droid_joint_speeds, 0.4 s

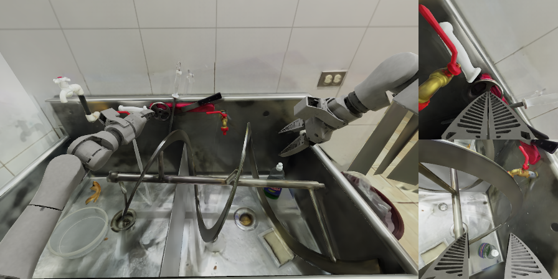R joints -25 -74 -10 -128 11 -49 69, 543 -242 465, 45 35 -82, 89 -23 39, 83. L joints 46 34 -4 -107 -99 20 20, 734 283 496, 97 -23 -13, -1 -54 84, 0. Base. Camera 52 28 838, 81 0 -58, -1 -100 -1

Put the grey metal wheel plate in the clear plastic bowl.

[0.00, 0.00, 0.00, 0.00, 0.00, 0.00, 0.00, 0.30, -0.09, 0.14, 0.16, 0.14, -0.20, -0.07, -0.03, 1.00, 0.000, 0.000, 0.000]
